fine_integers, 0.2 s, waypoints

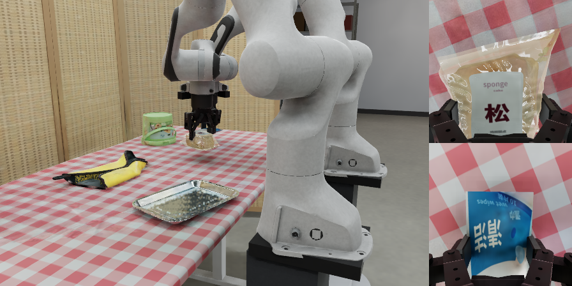R 545 -445 59, 2 -1 -100, -92 39 -2, 52. L 456 -216 81, 4 0 -100, -34 -94 -1, 73. Camera -181 968 385, 43 -87 -24, -90 -44 -1
54499,-44467,5916,-17308,26083,-251,5210,45606,-21582,8055,-30907,5413,-582,7293

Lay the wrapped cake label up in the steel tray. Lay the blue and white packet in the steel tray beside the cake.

53447,-44130,6805,-17285,26279,-17,1238,45611,-21574,8049,-30906,5410,-570,7300
